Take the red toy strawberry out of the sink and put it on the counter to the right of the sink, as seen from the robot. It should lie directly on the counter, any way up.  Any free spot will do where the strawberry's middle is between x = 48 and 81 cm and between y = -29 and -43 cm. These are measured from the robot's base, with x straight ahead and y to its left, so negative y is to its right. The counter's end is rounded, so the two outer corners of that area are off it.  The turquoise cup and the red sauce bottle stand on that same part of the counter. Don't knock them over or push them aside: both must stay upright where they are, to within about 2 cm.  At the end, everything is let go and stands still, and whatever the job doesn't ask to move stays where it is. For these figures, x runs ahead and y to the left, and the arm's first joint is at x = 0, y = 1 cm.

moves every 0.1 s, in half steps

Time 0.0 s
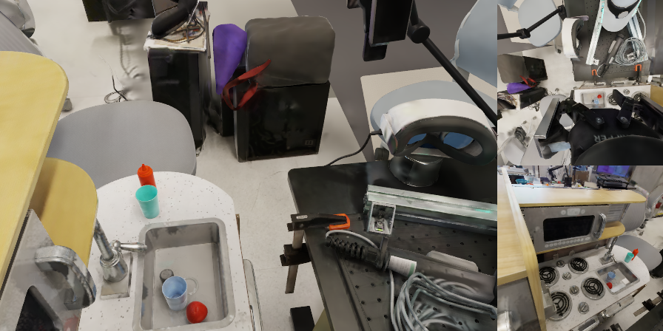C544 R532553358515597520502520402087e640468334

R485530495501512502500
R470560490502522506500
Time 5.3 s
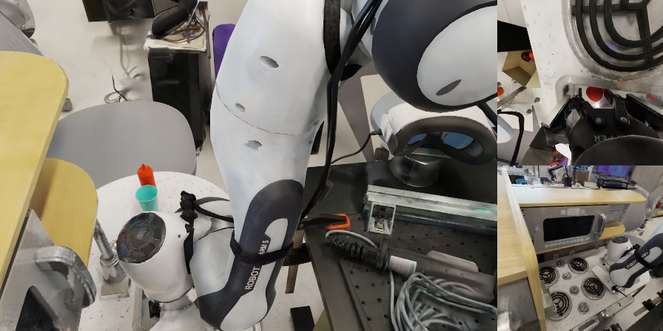C544 R474688341511598516403515479056e532529332

R494504502500498500460
R494502500500498500460
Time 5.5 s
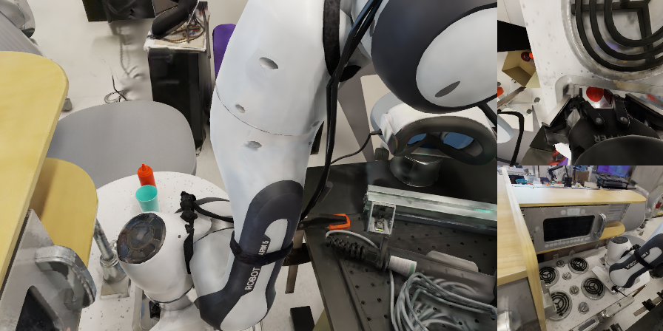C544 R474688341511598517403515479049e532529332

R494500500500498500460
R496500501500498500460
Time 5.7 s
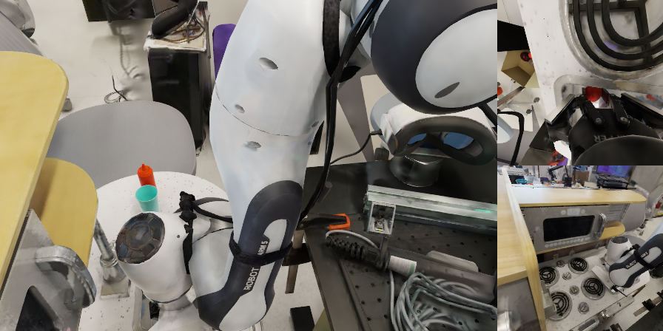C544 R474688341511598517403514479042e532530332

R498502501500498500460
R500502500500498500460
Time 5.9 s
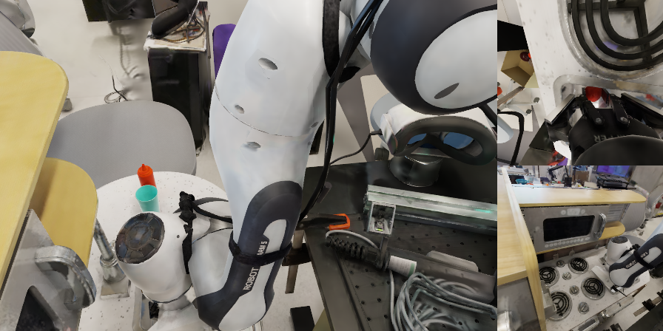C544 R473688341511598517403514479042e532530332

R500500500500498500460
hold
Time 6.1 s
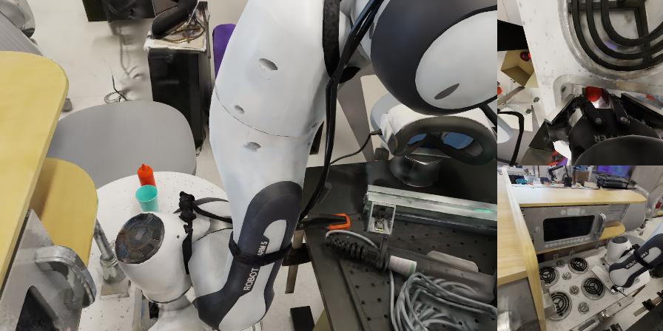C544 R473688341511598517403514478042e532530332

hold
hold
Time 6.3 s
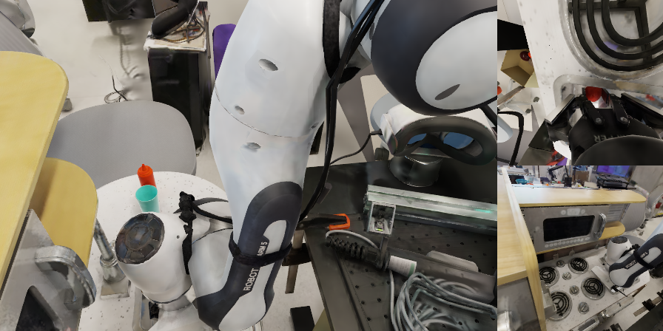C544 R473688341511598517404514478042e532530332

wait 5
R504492500
R506482500
R513466499
R517452500
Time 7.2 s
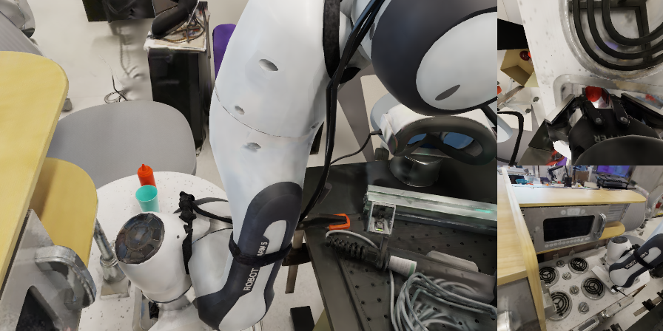C544 R473688341511598517404514478042e532529331

R525426503
R531402509
